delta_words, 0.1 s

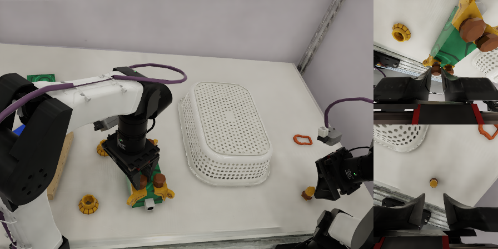R 486 658 477, -26 87 42, 83 -2 55, 53. L 15 638 430, 1 100 2, 68 -2 73, 27. Camera 731, 14 71 69, 98 -19 0

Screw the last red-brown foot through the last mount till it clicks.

R right 0 open 1 L left 1 down 3 away 3 tipnear 1 cw 24 tipleft 1 close 27
